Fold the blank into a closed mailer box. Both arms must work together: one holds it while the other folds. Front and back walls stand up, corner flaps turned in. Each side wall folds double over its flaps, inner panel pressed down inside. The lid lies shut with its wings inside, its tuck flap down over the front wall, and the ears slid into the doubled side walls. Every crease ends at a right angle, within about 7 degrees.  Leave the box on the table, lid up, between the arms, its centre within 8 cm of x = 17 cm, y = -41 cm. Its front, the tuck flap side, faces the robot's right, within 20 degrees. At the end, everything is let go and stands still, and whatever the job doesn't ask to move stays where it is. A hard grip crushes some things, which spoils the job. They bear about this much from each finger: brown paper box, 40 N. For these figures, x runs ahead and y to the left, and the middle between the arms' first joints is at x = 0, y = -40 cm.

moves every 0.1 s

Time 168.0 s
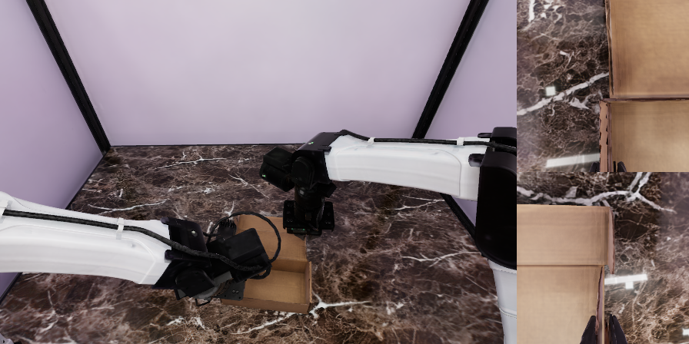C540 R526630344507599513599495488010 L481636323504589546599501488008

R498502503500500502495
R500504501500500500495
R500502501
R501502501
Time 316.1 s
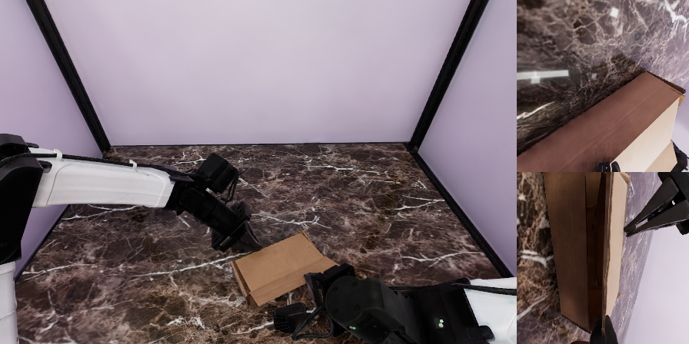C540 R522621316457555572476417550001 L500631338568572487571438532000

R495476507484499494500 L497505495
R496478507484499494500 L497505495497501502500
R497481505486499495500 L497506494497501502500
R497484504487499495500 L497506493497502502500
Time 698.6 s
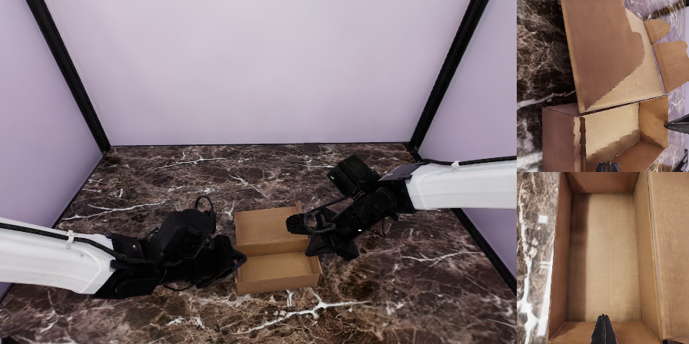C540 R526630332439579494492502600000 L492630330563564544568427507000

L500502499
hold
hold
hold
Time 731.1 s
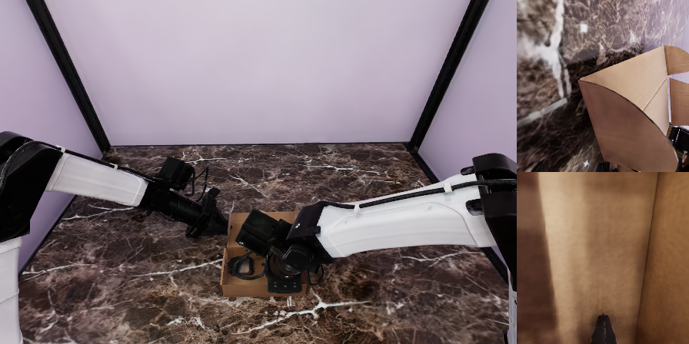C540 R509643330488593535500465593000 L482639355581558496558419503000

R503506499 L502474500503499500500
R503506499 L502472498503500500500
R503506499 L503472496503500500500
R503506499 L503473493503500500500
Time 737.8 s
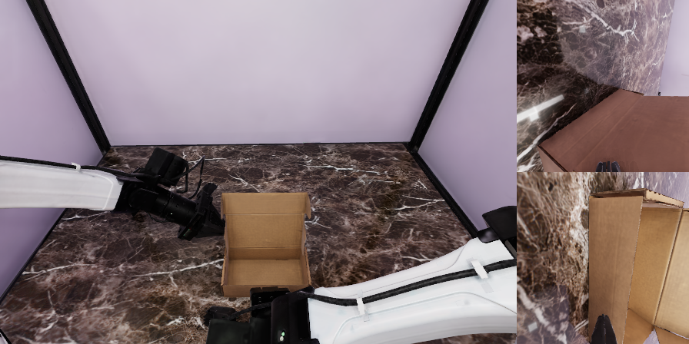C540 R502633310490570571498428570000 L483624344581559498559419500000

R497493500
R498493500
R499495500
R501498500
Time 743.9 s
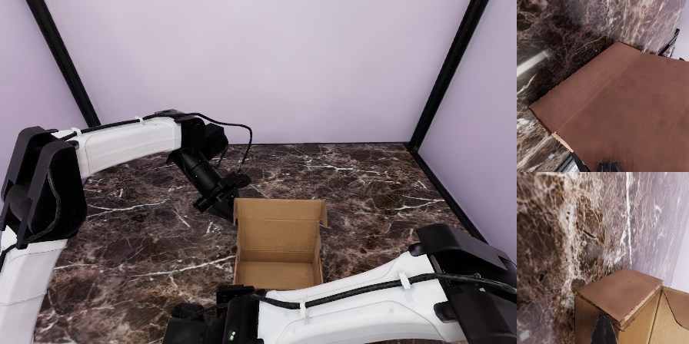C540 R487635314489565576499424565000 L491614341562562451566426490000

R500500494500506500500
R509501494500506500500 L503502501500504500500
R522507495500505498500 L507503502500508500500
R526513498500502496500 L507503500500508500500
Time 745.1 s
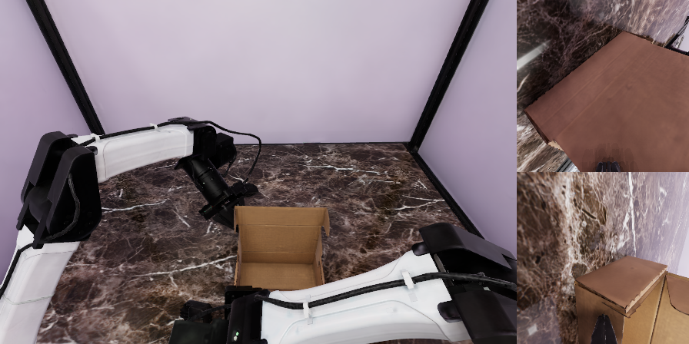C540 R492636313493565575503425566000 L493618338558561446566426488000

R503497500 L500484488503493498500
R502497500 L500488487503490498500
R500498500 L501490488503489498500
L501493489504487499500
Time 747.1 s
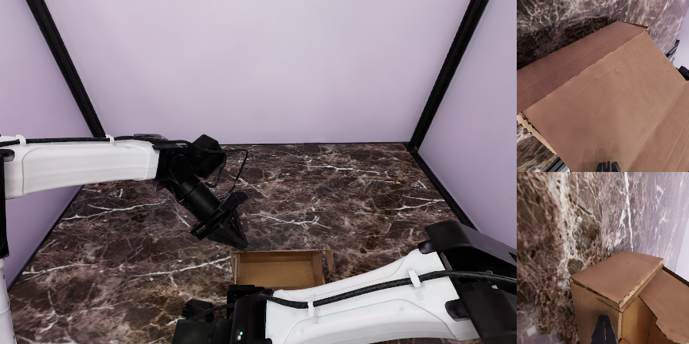C540 R492635313493565576503424565000 L493616328566564462568427497000

L499503501
L499502500
hold
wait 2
R501500497500497500500 L501501500500497500500
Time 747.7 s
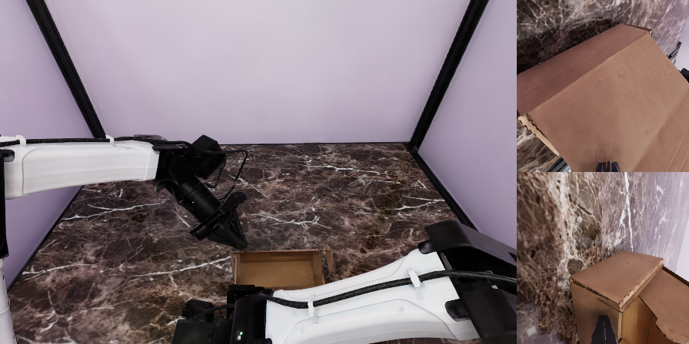C540 R492635313493565576503424565000 L492617328566565462569428497000

R502500495500493500500 L502502500500493501500
R506501485500494500500 L502502498501493502500
R508499477500496501500 L503500497502494502500
R509496464499497502500 L505500496503496502500
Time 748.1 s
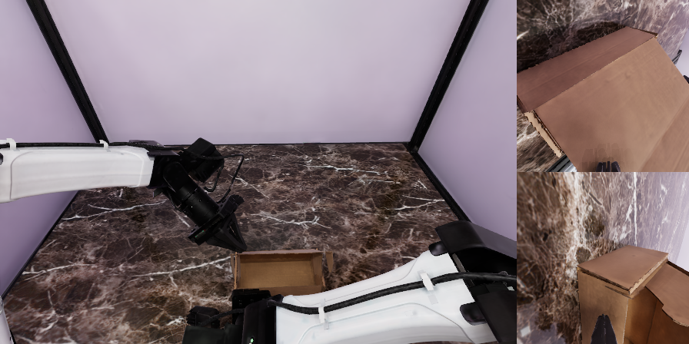C540 R494635310491565576498424565000 L492618327567566466571429501000

R516496457498498502500 L504504495503497504500
R519496465 L503504496503498504500
R524489472495502501500 L502506495503498505500
R527483478492504501500 L501507495504497506500
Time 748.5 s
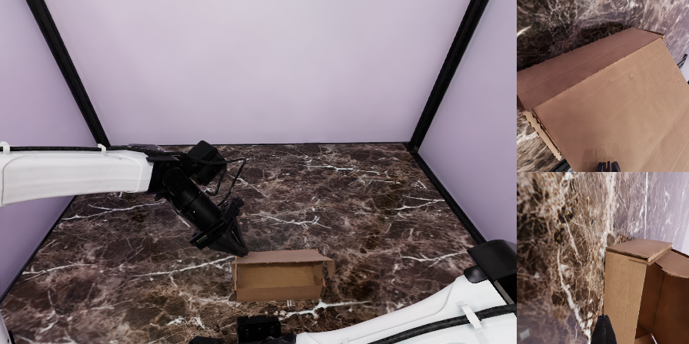C540 R497632300487565575498425566000 L493619326565570469574432501000

R524486484493503500500 L501505496503498505500
R522484486491502499500 L501506496504497505500
R520487488491501498500 L502506496504497506500
R519494491492501497500 L501506497503497505500
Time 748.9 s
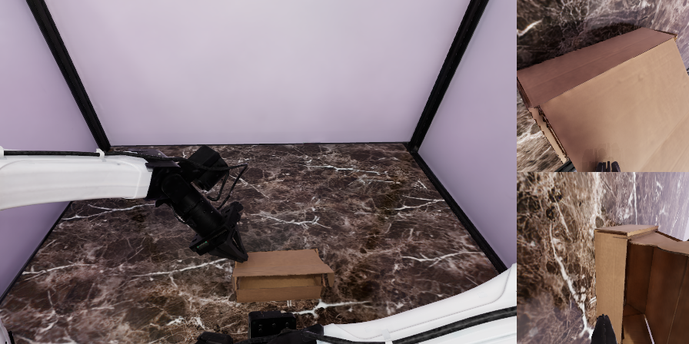C540 R502625297487568572500427569000 L492621324561574472577436501000

R516494494492501497500 L502507496504498506500
R514495497493501497500 L501508497504497506500
R512499497494501497500 L500507498503498505500
R509502497495501498500 L501507497503498505500
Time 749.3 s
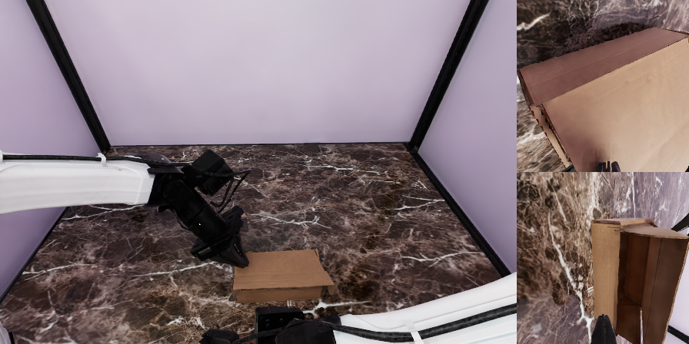C540 R504621297487570570499429571000 L493623322558578475580440501000

R506504497495501498500 L501507498504497505500
R505505497495501498500 L501509498504497506500
R505505497496501498500 L501509497504497506500
R504504497496501499500 L501508500504497506500
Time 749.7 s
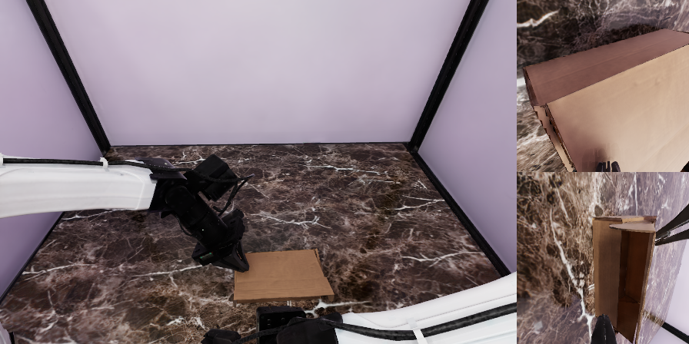C540 R505622296488572569499431572000 L493625321554581478583445501000

R503503497497501499500 L500508500504497505500
R502502498 L500507500504498505500
R501501499 L500507500504498505500
L501506501503499504500
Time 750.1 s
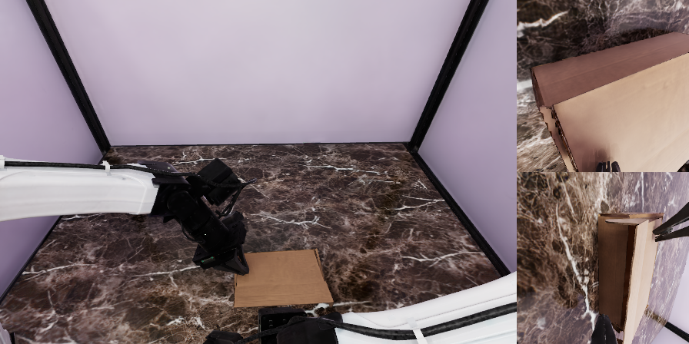C540 R506623296489573567498432574000 L493627321551584481585448501000

L501505501503499504500
L501504501502499503500
L501504501
L501503501
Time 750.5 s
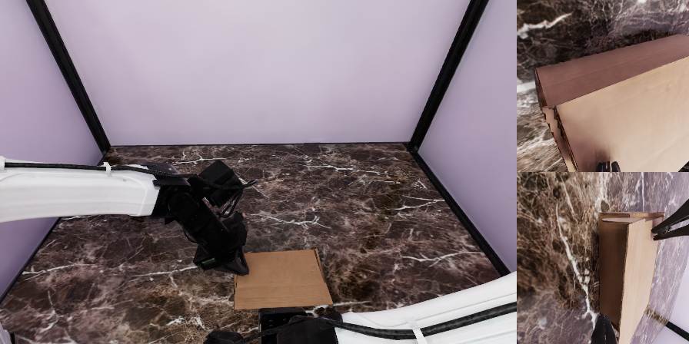C540 R506623296489573567499432574000 L492628321550585483586450501000

L501503501
L501503501
L501502501
L501502501
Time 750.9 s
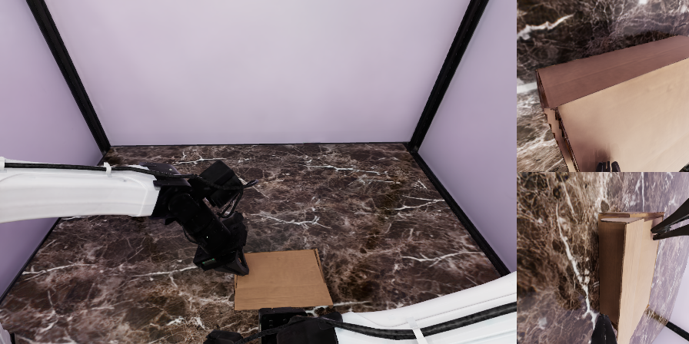C540 R506623296489573567499432574000 L492628321549586484587450501000

L501502501
L501502501
hold
hold
hold
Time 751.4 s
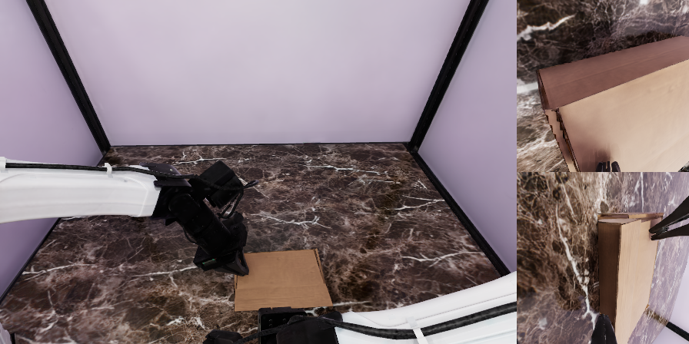C540 R505622296489573567499432574000 L492628321549586484587451501000

hold
L502499501
L502498501
L502497501
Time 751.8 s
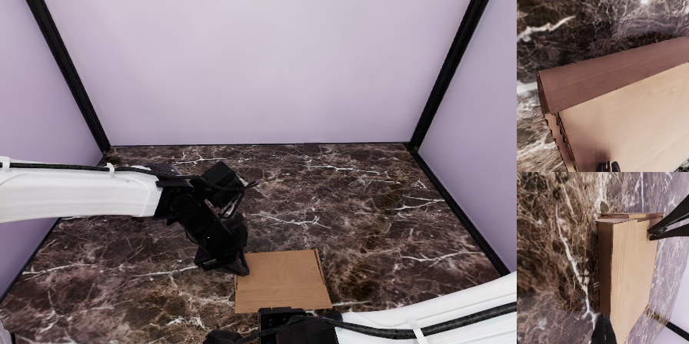C540 R505622296489573567499432574000 L493629321549586484587451501000

L501498500
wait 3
R498495509
R496490518502499500500
R493495527
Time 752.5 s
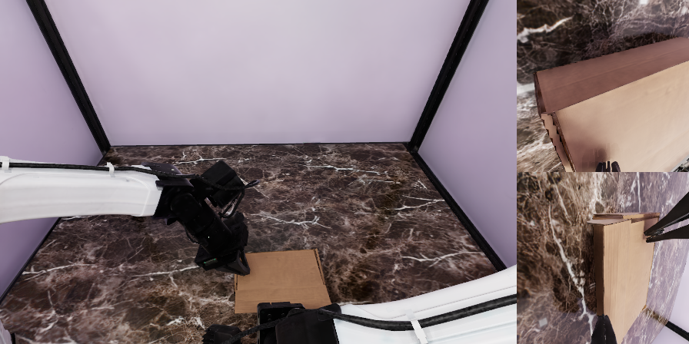C540 R505622298490573567500432574000 L493628321549586484587451501000

R491502530
R490507521
R491511510501497500500
R494515501501497499500
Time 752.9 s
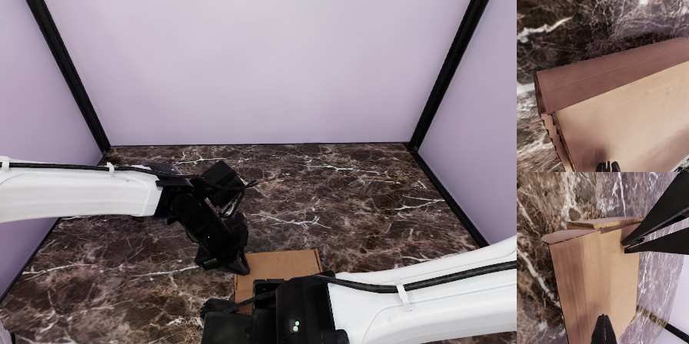C540 R503621306489572568503432573000 L493628321549586484587451501000

R497519498501497498500
R500523498501497497500 L500497500
R503526498501497495500 L500495500
R503526498501498495500 L503491514498503500500
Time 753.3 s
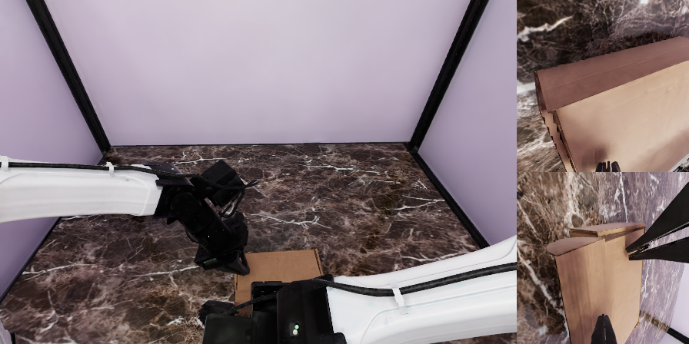C540 R502623306487572568503432573000 L493628321548586484587451501000

R503524498500498495500 L506488528495506500500
R503521498500498496500 L505491527495506500500
R504519498500498496500 L501501529492509500500
R504519498500498496500 L496508523490511502500
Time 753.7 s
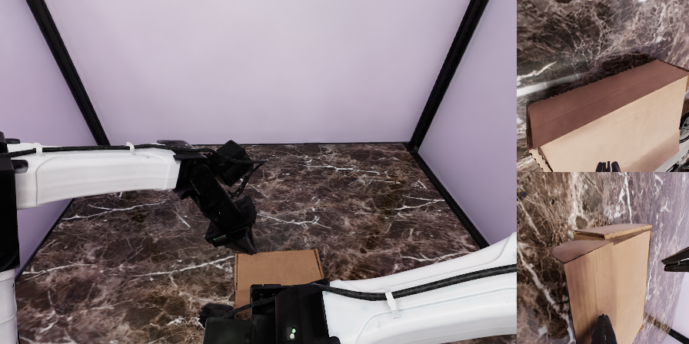C540 R501625306487572568503432573000 L497625332548586480587451499000

R504519498500498495500 L501506525489513501500
R505518498500498495500 L498505516491510500500
R505519497500498495500 L495510505489512500500
R505520497500498495500 L495512496488513500500
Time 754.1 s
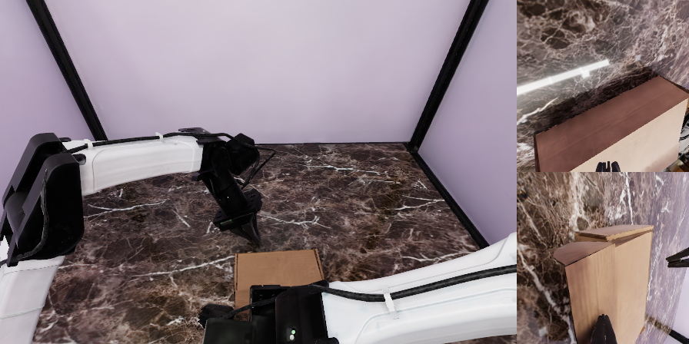C540 R501626306486572568503432573000 L499627339544585471588452494000

R505521497500498495500 L501512499489513499500
R505520497500498495500 L498513498490510499500
R505520497500498495500 L494512494491507500500
R505519497500498495500 L493507493493504499500
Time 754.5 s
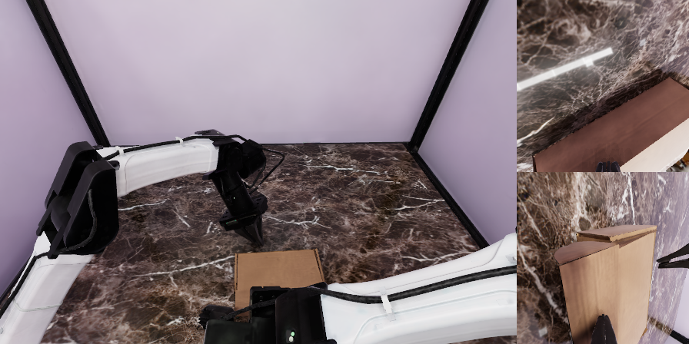C540 R501627306486572568503432573000 L500632340540583462588453489000

R505519497500498495500 L496505494495502498500
R506519497500498495500 L497506496496501497500
R506519497500498495500 L497508495496501498500
R506520497500498495500 L496510494496501498500
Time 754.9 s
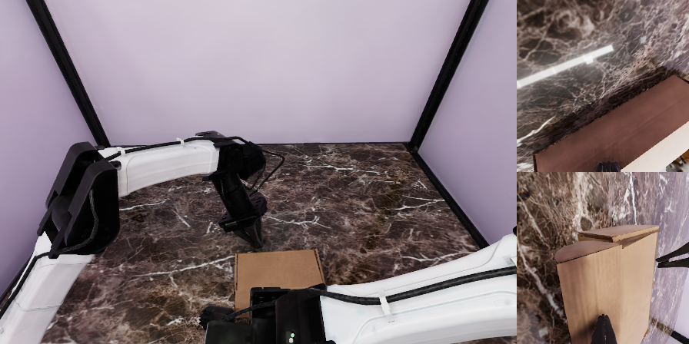C540 R501628306486572568503432573000 L500633339540583460588453490000

R505520498500498495500 L497509493497501498500
R505520498500498495500 L497507494497501498500
R505519498500498495500 L498503495497501497500
R506518498500498495500 L499500497498501497500
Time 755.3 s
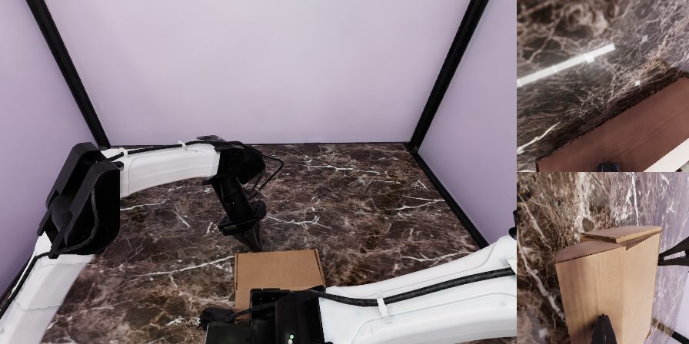C540 R501628306486572568503432573000 L499635338539583460588453490000

R506517498500499495500 L499499497498501497500
R506516498500499494500 L499500496498501497500
R506516498500499494500 L498500497498501497500
R506514498500499495500 L498499496498501497500
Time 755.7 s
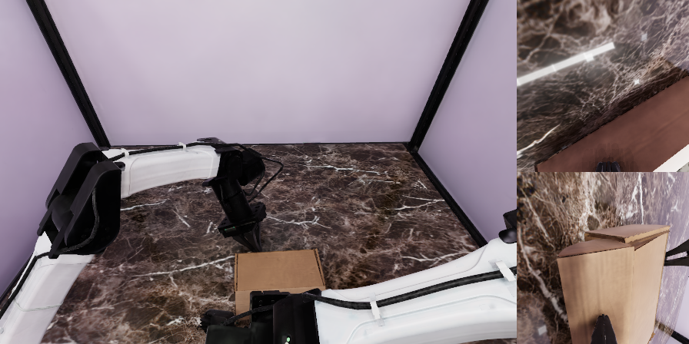C540 R502631306488572568501432573000 L499636338539582458588453490000

R505509498500499497500 L500496498
R502503498 L500494500
R498499498 L500494502
R497498498 L499494502
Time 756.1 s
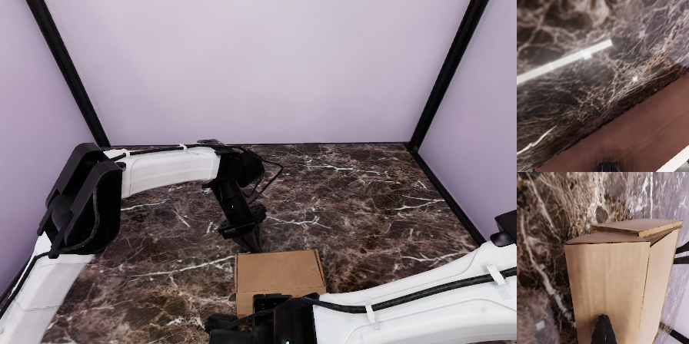C540 R503633306490573568499432573000 L499636337541581457587451490000

R498498499 L499495502
R498498499 L499495501
R499498500 L500497500
hold
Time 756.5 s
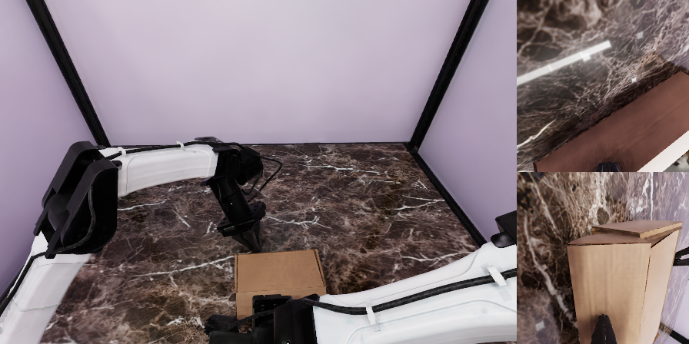C540 R503633305489573568499432573000 L499635337542581458586450490000

hold
L499502500
L499502500
L500502500
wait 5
L499491502
L499481504
L501473497
L503470490
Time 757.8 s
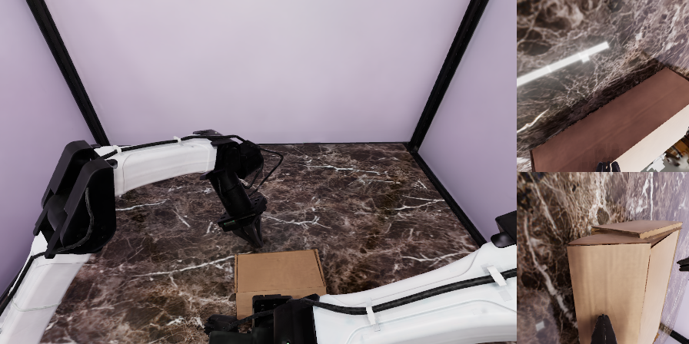C540 R503633305489572568499432573000 L500630338542581458586450489000

L503480473
L505482463
L508486456
L512491462
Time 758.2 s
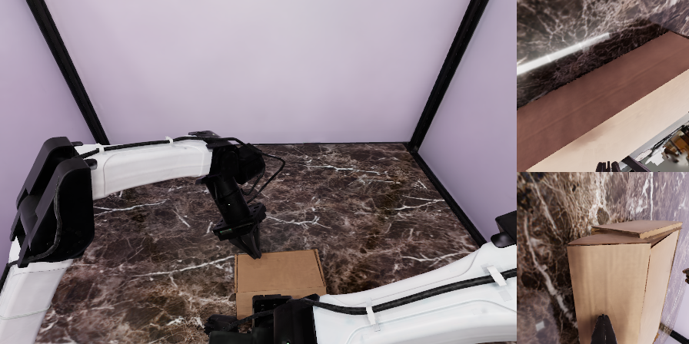C540 R503633305489572568499432573000 L499626327540581456587451489000

L512498473
L510503482502498499500
L509503486502497499500
L508501489502498499500
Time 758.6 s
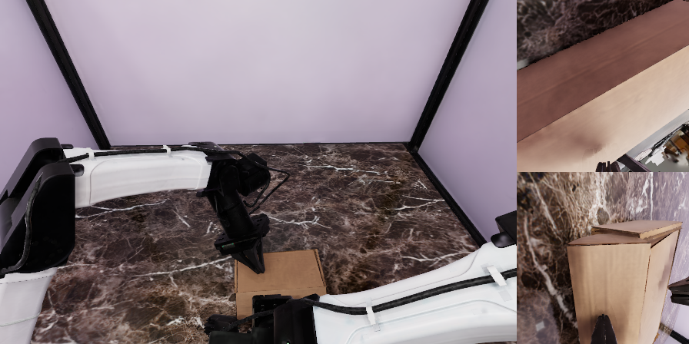C540 R503633305489572568499432573000 L500627320540580456587452490000

L507501492
L506502495502499499500
L505504496
L504505496
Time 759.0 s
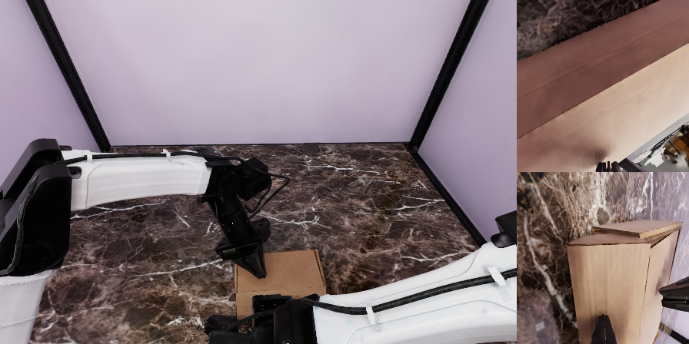C540 R503633305489572568499432573000 L501628319540580456587451491000

L504504496
L504504497
L504504497
L504502497
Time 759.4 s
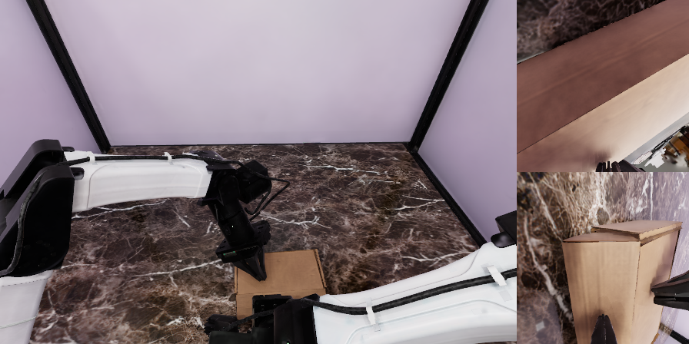C540 R503633305489572568499432573000 L501630318541580457587451491000

L504501498
L504500498
L503500498
L503500498
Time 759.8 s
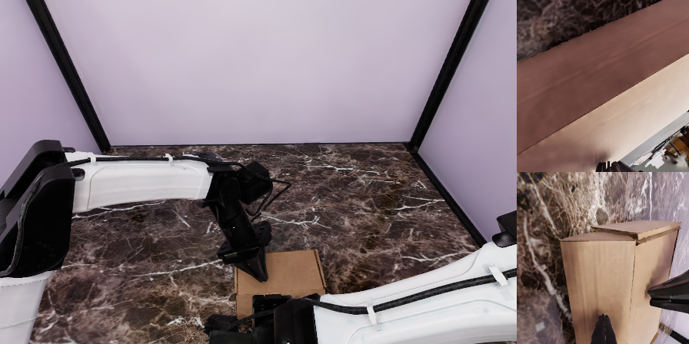C540 R503633305489572568499432573000 L502630318541580457587451491000

hold
hold
hold
L499499501
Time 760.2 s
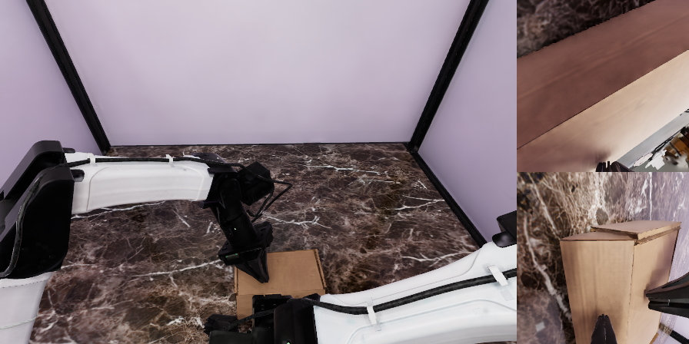C540 R503633305489572568499432573000 L502630318541581457587451490000

hold
hold
hold
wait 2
R500504499500497500500
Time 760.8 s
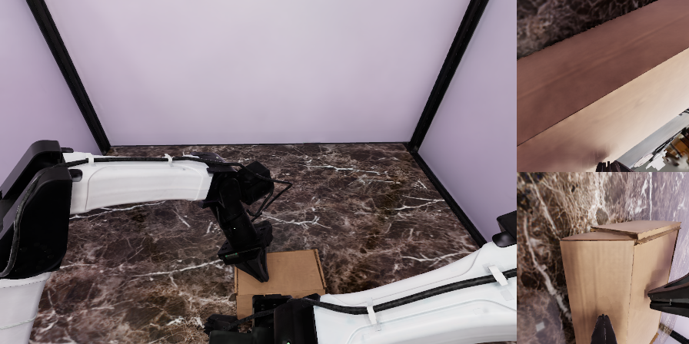C540 R503633305489572568499431573000 L502630318541581458587451490000

R500508498500495500500
R501510499500495500500
R502512500500497499500
R501512502
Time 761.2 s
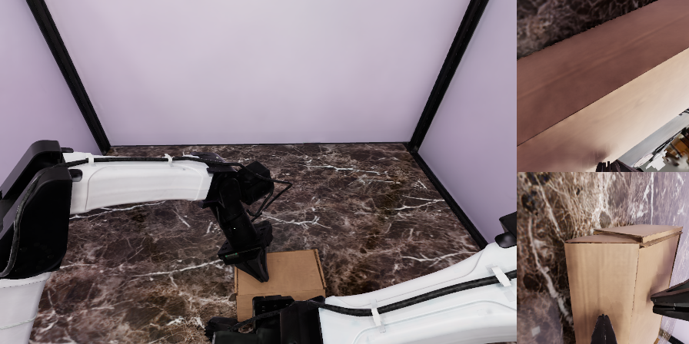C540 R502634305486572568498431572000 L502630318541581458587451490000

R501512503
R503513504
R504515504
R505515505499499497500
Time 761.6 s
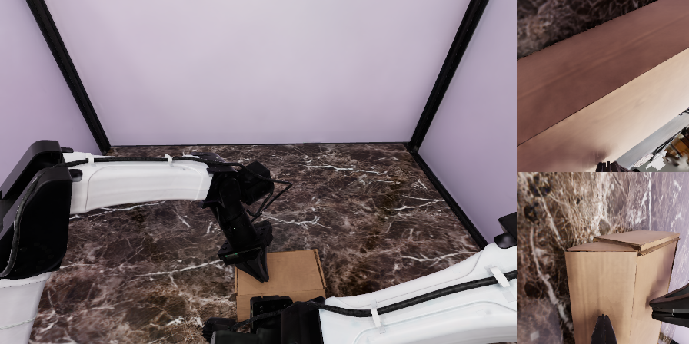C540 R501634306483571568498431572000 L502630318541581458587451490000

R506516506499500496500
R506517507499500496500
R505516507499500497500
R505517506499500497500
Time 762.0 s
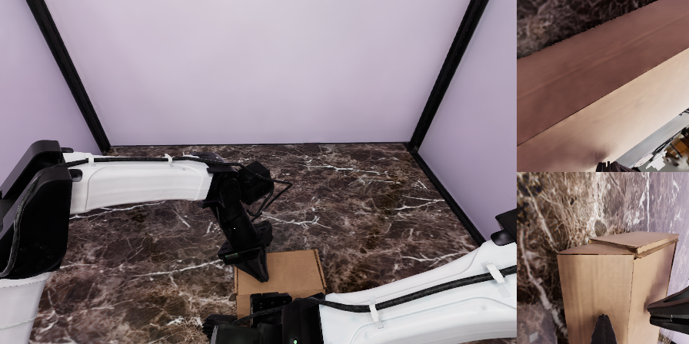C540 R501634307483571569498430572000 L502630318541581458587451490000

R506517505498500496500
R506517504498500496500
R506516502498500496500
R506516501498500496500
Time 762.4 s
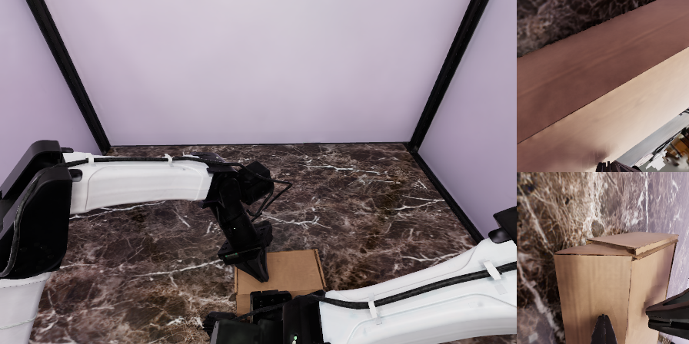C540 R501634308483571569498430571000 L502630318541581458587451490000

R506516501498500496500
R507516501498500496500
R506516501498500496500
R505514500499500496500
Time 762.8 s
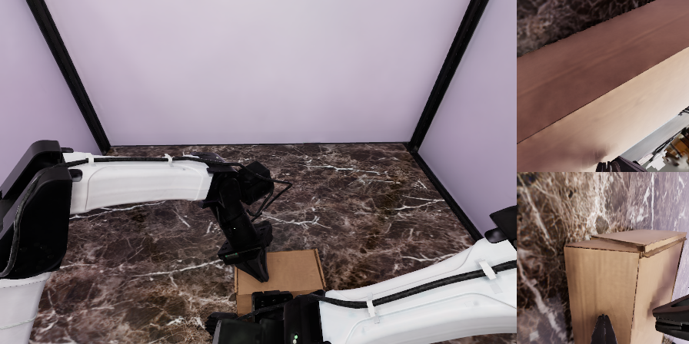C540 R502636309484572568497431572000 L502630318541581458587451490000

R503510500
R501505499
hold
R499498500
